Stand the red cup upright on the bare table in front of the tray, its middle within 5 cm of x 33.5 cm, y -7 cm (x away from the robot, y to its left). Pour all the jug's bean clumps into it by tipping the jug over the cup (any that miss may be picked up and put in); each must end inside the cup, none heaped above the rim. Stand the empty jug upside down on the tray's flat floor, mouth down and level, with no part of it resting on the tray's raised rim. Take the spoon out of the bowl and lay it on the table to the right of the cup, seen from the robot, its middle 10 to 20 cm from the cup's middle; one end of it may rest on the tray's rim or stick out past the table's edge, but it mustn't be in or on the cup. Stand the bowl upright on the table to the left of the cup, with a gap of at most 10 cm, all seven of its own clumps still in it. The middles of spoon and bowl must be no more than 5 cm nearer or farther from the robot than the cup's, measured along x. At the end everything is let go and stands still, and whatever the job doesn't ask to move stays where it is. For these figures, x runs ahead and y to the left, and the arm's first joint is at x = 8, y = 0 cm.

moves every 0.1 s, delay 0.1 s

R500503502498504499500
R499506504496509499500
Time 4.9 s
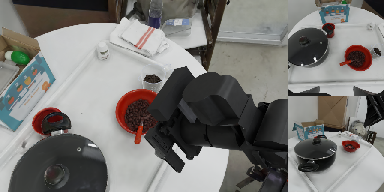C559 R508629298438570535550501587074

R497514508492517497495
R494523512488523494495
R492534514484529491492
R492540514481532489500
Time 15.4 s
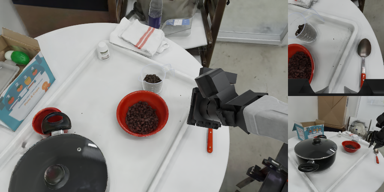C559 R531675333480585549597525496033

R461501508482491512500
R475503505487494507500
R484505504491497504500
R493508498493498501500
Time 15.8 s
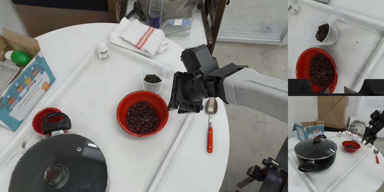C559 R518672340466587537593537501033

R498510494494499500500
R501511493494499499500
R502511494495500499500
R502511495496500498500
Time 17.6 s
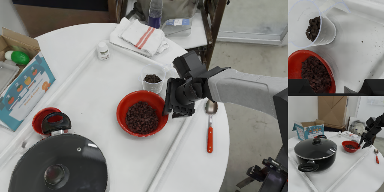C559 R515685341466589529593536499033

R493503505
R493499505
R494499504
R494499503
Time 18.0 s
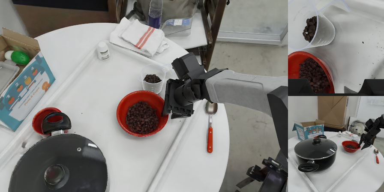C559 R515687342466589530593536499033

R494499503
R495499503
R495500502501500500467
R496500502501500500467
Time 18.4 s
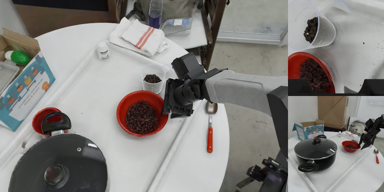C559 R514687342465589530593537499026

R497499501501500500480
hold
hold
hold
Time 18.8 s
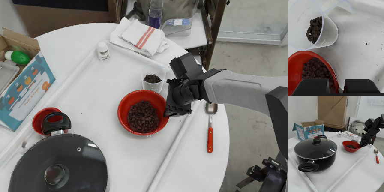C559 R513687342465588531593537500003

R502499498
R502498495
R506494484499500499498
R509491474498499499498
R514478465497494498498
R517464461497489498498
R515456457499481500498
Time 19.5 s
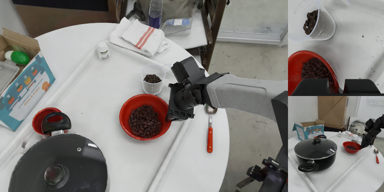C559 R515686337467590529594535500003

R510452452502475503498
R506463436501468505498
R503477421500463504498
R505489411498461503498
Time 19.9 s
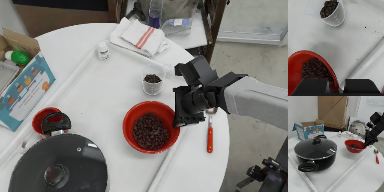C559 R518674325461589524592534520003

R507495410498461503498
R510499415499463504498
R511502421500465505498
R510508431500470505498
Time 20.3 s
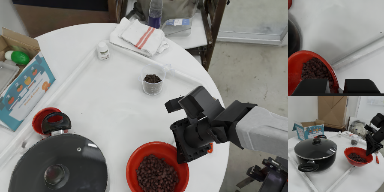C559 R521675298456590507579534551003

R509512441501474506498
R504517461501482506498
R499518476501489507498
R495516489501494507498
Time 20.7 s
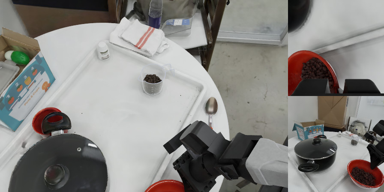C559 R526682279457590495565534568003

R493515494501496507498
R496512494499497505498
R498509493498497503498
R498503493498497503498
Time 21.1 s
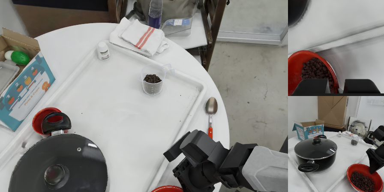C559 R525687278456589496563535569003

R500501493498497502498
R502501493498497502498
R502501493498498501498
R502501493498498501498
R502501493498498501498
R503501493498498501498
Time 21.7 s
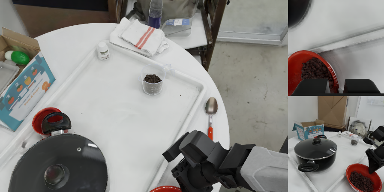C559 R524687278454589495562536570003

R503501494
R504501495
R504500496
R504500497
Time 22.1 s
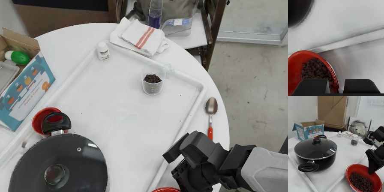C559 R524687277453588494561538570003

R504500498
R503500499
R503500499
R503500499
R502500499
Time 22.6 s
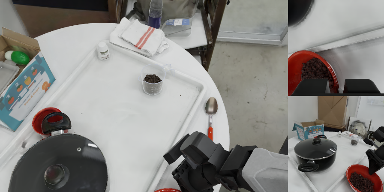C559 R525688276453588493560538570003

hold
hold
hold
R500500501500500500527
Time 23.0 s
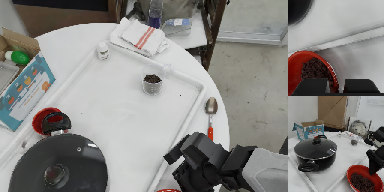C559 R525687276453588493560538570003

R500500501500500500527
R500500501501500500524
R498500503
R497500503
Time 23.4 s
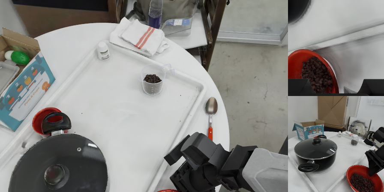C559 R526688275454589492561538570031

R497499504
R497499504
R502493501501497502500
R506487498501494504500
R505472503504491510500
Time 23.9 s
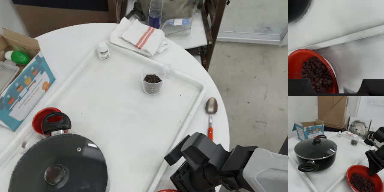C559 R526687275454588492559537571030

R504460507506489515500
R484462524508488520500
R462467538510486522500
R445473548510484523500
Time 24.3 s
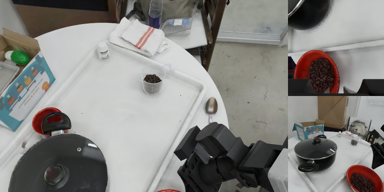C559 R525677280442581496548538579030

R436475555511484525500
R435474557512484526500
R435474557513484527500
R435476556513484527500
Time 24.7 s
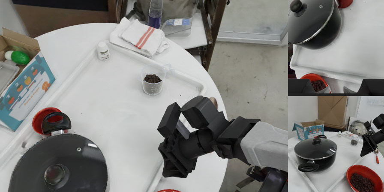C559 R508672295428569493529539588030

R435478556513485527500
R435484554513485526510
R435489553513485526510
R435497550513485526518
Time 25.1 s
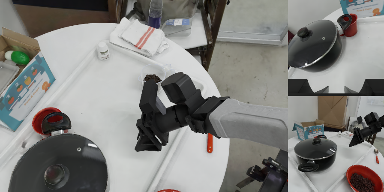C559 R489668311415552489508533594038

R436503548513485526510
R438509545513485525521
R439512542512485525512
R441514536512486524516
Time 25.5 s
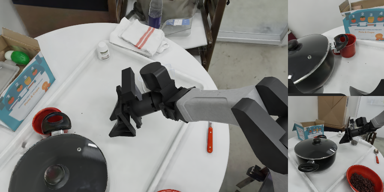C559 R470673326408534482490523597063

R443516529511487522505
R450518518509488519506
R453519509507488517500
R461519501505490513500
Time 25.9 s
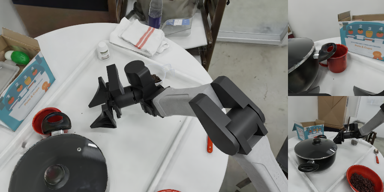C559 R453681337405518476477508597074

R468518498503491511500
R480515498502493507500
R487512499501495505500
R495509500500497502500
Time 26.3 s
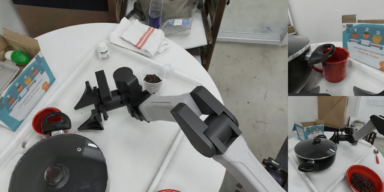C559 R443685337405510470470500595074

R498507499499498502500
R499508498
R500509497498498500500
R500511497498498500500
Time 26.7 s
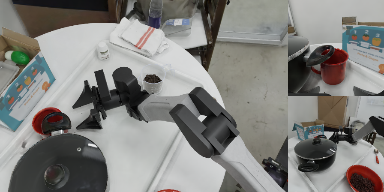C559 R442685338405508470469498595074

R500511497498498499500
R500510497498498499500
R501507498
R500502499
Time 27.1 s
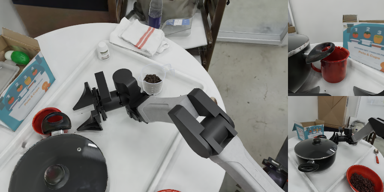C559 R442687337406508468468499595074

hold
hold
hold
hold
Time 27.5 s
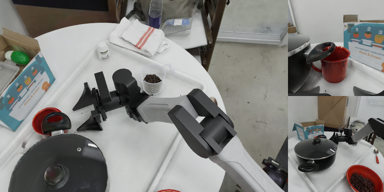C559 R442687337406508467467499595074

hold
R499501498499499500500
R497500497498498501500
R492503494498497503500
R488505492497496504500
R484508489498495504500
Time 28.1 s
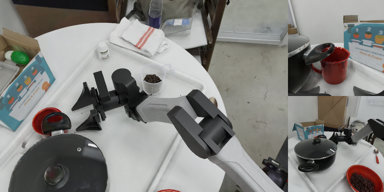C559 R440687337406506466466501594074

R482509488498495504500
R482505490499496504500
R483502492500497503500
R485499494
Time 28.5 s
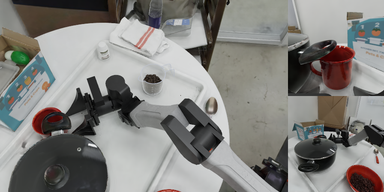C559 R435691333408502461461502592074

R486498495
R489499496
R490502496499500500500
R493505498
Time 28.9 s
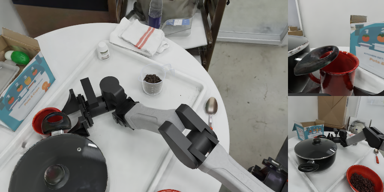C559 R430689331409500459459499591074

R496506499499501499500
R498506500
R499505500
R499505499
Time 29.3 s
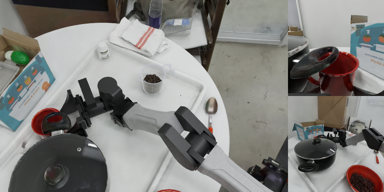C559 R429689331409500458458499591074

R499504500
R499504500
R499504500
R499504500
R500504500
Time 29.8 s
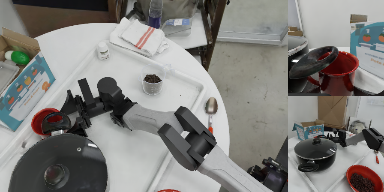C559 R429690331409500459459500591074

R500503500
hold
hold
hold
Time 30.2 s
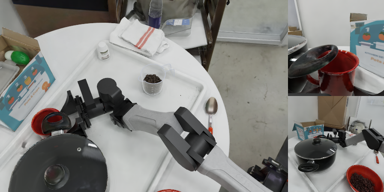C559 R429690331409501459459501591074

hold
R500500500500499500467
R500500500500499500467
R500500500500499500476
hold
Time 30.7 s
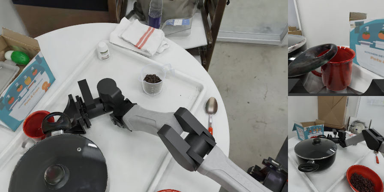C559 R429691331409501460460501591037

R500496500501500501510
R500495500
R500496500
R500495500
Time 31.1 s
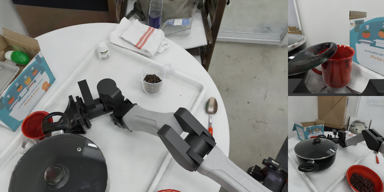C559 R429692331409501460460502591040

R500496500
R501495501
R501494502
R503492505501501501500
R505490508501501502500
R509488514502504502500
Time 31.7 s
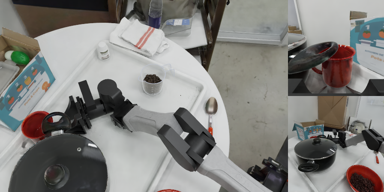C559 R429692331409501460460500591040

R511486518501507501500
R516485525501512500500
R519483532502516501500
R522482536502519501500
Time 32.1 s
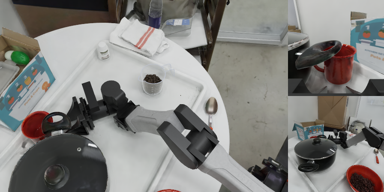C559 R432692331407501462462500593040

R524481539502521502500
R526480537502522503500
R527479535502523504500
R528479533502523504500
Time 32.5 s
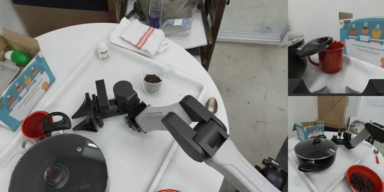C559 R440692337403503478478500598040

R529480532502522504500
R526483529501519504500
R524487527501517503500
R518490522500513502500
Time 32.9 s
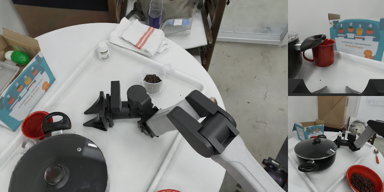C559 R448692341400502494494499600040

R514492518499509501500
R509492515499507501500
R507493514499505500500
R507492514499505500500
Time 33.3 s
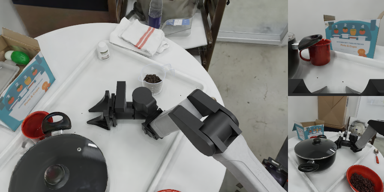C559 R450692343400501500500499600040

R507493513499505500500
R507493513499505500534
R506493513499504500534
R505493512499504500522
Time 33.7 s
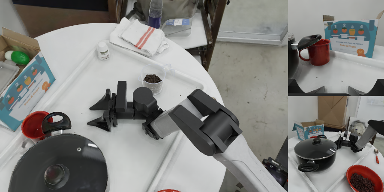C559 R451692344400501501501499600063

R504493510499503500500
R501493506
R499493503
R498493500
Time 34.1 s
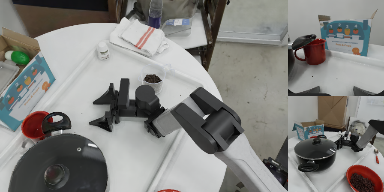C559 R452692346400502504504500600074

R502495498501499499500
R506497497501499497500
R516499498499500493500
R524500500499501490500
